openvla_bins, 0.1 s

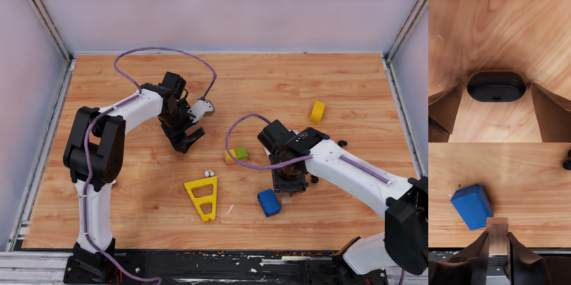R 186 127 912, 6 32 95, 100 -8 -4, 24. L -106 -13 1082, 33 34 88, 46 76 -46, 85. Camera 943, -3 -50 -86

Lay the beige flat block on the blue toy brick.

125 133 129 127 124 122 0 128 128 128 128 128 128 237
